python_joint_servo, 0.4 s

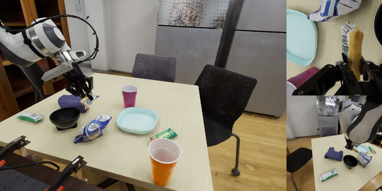R joints 56 40 -37 -128 -8 154 15, 517 86 113, 9 -43 -90, -24 87 -44, 21. Camera 6 -339 436, 86 28 -43, 32 -95 4
arm.servo_j([0.983, 0.692, -0.646, -2.229, -0.135, 2.691, 0.269])
arm.gripper.move(0.021)

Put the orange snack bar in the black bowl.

arm.servo_j([1.121, 0.608, -0.668, -2.331, -0.182, 2.657, 0.324])
arm.gripper.move(0.000)
